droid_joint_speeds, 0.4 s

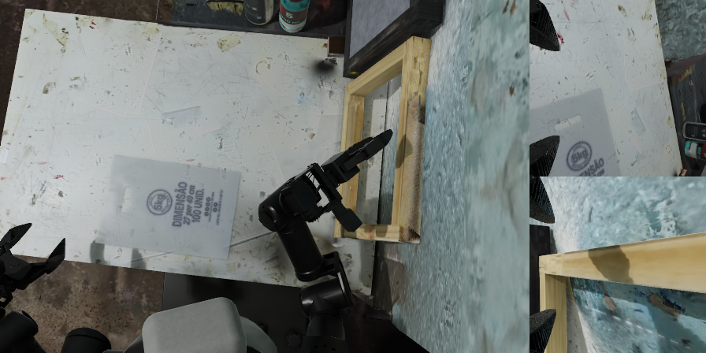R joints -24 -8 25 -104 -47 -70 -72, 527 -372 389, 65 -74 -16, 1 23 -97, 92. L joints 33 7 60 -140 0 45 -76, 265 452 224, 75 -28 -59, -36 -93 -1, 92. Camera 289 -111 1448, 12 1 -99, 5 -100 0

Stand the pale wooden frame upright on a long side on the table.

[0.05, -0.22, -0.03, -0.05, -0.26, -0.08, 0.09, 0.00, 0.00, 0.00, 0.00, 0.00, 0.00, 0.00, 0.00, 0.00]
